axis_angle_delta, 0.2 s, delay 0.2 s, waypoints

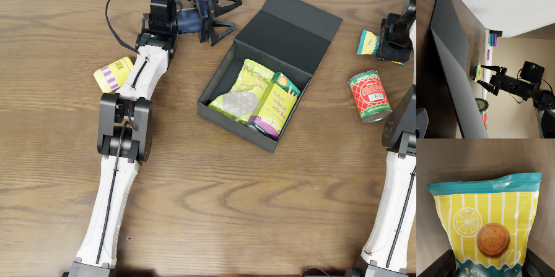R 569 -400 22, 28 -5 -96, -94 21 -28, 50. L 629 -31 77, 21 -97 -8, 4 -7 100, 86. Camera 22 39 913, 33 0 -94, -1 -100 0

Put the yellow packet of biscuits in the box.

right rotation: -0.46 0.59 -0.67 0.4; gripper: 4.9
left position: 0.0 -0.2 0.7; rotation: 0.47 -0.76 -0.45 1.4; gripper: 8.7
